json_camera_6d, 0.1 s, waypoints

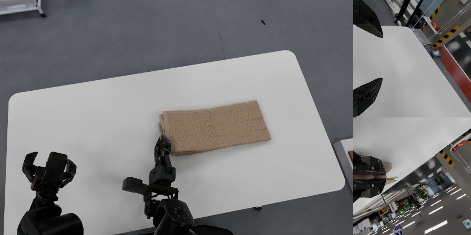R -49 73 969, -2 -83 55, 54 -47 -70, 10. L -422 125 940, -27 -45 85, 85 30 42, 95. Camera 999, 0 -36 -93
{"right": {"position": [-0.049, 0.073, 0.969], "rotation": [-0.844, -0.284, -0.455, 0.536, -0.473, -0.699], "gripper": 0.010}, "left": {"position": [-0.422, 0.125, 0.940], "rotation": [0.447, -0.842, -0.304, 0.854, 0.300, 0.425], "gripper": 0.095}}

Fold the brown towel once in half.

{"right": {"position": [-0.053, 0.079, 0.986], "rotation": [-0.825, -0.295, -0.482, 0.564, -0.472, -0.678], "gripper": 0.000}, "left": {"position": [-0.422, 0.125, 0.940], "rotation": [0.447, -0.842, -0.304, 0.854, 0.300, 0.425], "gripper": 0.095}}
